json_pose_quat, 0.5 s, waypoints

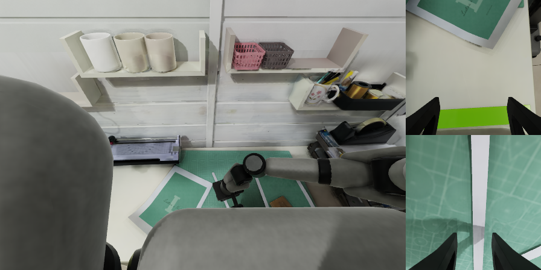R 334 -35 27, 15 2 -99, -30 95 -2, 30. L 298 428 270, -2 -54 -84, -100 2 1, 60. Base. Camera 62 60 656, 70 -1 -71, -1 -100 0
{"right": {"position": [0.334, -0.035, 0.027], "rotation": [0.076, -0.153, 0.985, 0.000], "gripper": 0.030}, "left": {"position": [0.298, 0.428, 0.270], "rotation": [0.205, 0.672, -0.685, 0.192], "gripper": 0.060}, "base": [0.000, 0.000, 0.000]}

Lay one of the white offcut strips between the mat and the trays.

{"right": {"position": [0.333, -0.035, 0.016], "rotation": [0.075, -0.154, 0.985, 0.000]}, "left": {"rotation": [0.205, 0.672, -0.686, 0.191]}}
